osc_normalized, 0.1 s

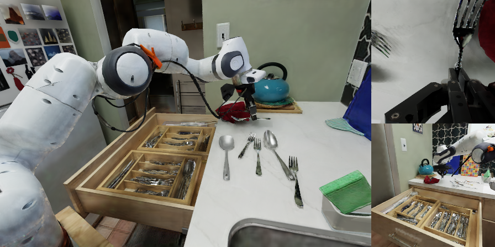R 782 -248 52, 14 -27 -95, 88 48 0, 9. Camera 6 -451 398, 72 55 -43, 57 -82 -8

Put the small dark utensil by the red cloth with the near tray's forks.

[0.000, 0.000, 0.000, 0.000, 0.000, 0.000, 1.00]
